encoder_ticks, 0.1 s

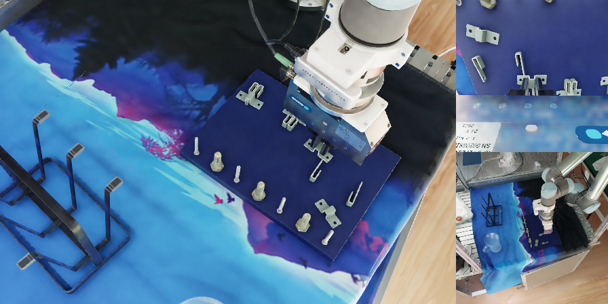R joints 25 -101 125 -114 -89 26, 287 260 54, 0 0 -100, 1 -100 0, 11. Camera 704 390 725, -39 -30 -87, -68 73 5
2335,895,3475,753,1030,2344,11

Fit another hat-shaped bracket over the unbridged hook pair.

2350,859,3501,763,1029,2298,4
